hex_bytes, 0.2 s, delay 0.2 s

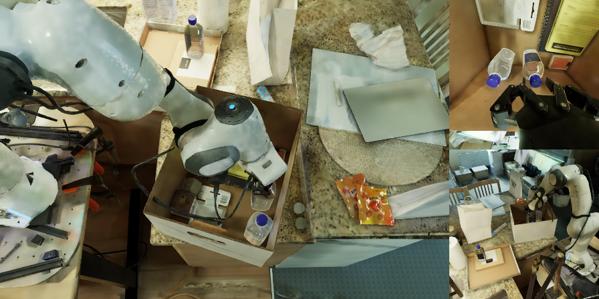R 120 804 301, 29 95 -5, 17 0 99, 58. Camera 976, 1 89 45, 100 -1 0

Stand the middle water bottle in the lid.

800800800800800800CE1
